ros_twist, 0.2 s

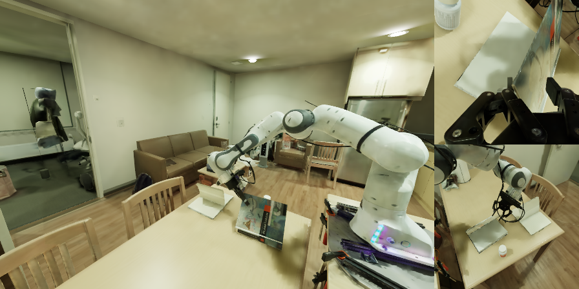R 521 -1 132, -69 -8 -71, -52 75 42, 49. Camera 225 756 679, 54 -80 -24, -83 -56 2

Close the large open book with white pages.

twist: {linear: {x: -0.005, y: -0.072, z: -0.088}, angular: {x: 0.23, y: -0.08, z: 0.25}}
gripper: {position: 0.061}
